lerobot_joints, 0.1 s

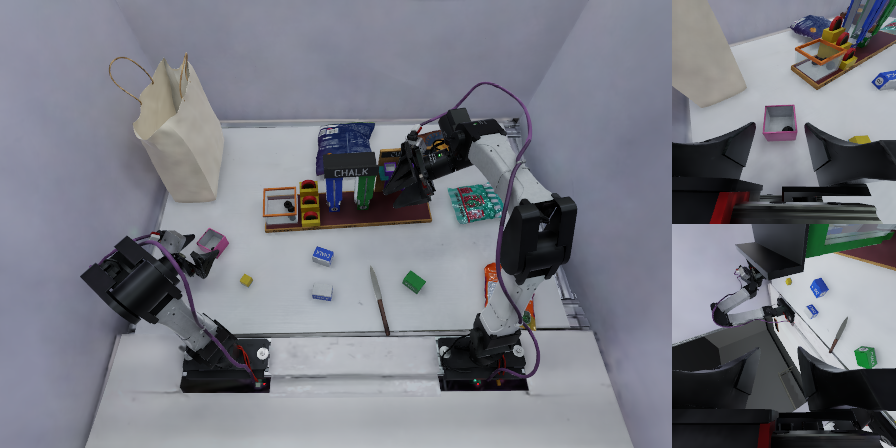R joints 10 106 95 -69 -62 13, 303 -90 249, -9 88 -46, 1 -46 -89, 59. L joints 52 96 22 25 81 50, 276 397 64, 84 -52 -13, -53 -85 -2, 77. Camera -171 40 954, 49 0 -87, -1 -100 0
{"right_j1.pos": 10.2, "right_j2.pos": 105.7, "right_j3.pos": 95.1, "right_j4.pos": -69.2, "right_j5.pos": -61.5, "right_j6.pos": 12.9, "right_grip.pos": 73, "left_j1.pos": 52.4, "left_j2.pos": 96.1, "left_j3.pos": 22.3, "left_j4.pos": 24.6, "left_j5.pos": 80.7, "left_j6.pos": 50.0, "left_grip.pos": 97}

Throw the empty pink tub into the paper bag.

{"right_j1.pos": 10.2, "right_j2.pos": 105.7, "right_j3.pos": 95.1, "right_j4.pos": -69.2, "right_j5.pos": -61.5, "right_j6.pos": 12.9, "right_grip.pos": 73, "left_j1.pos": 51.5, "left_j2.pos": 98.0, "left_j3.pos": 20.5, "left_j4.pos": 36.3, "left_j5.pos": 79.5, "left_j6.pos": 42.8, "left_grip.pos": 97}
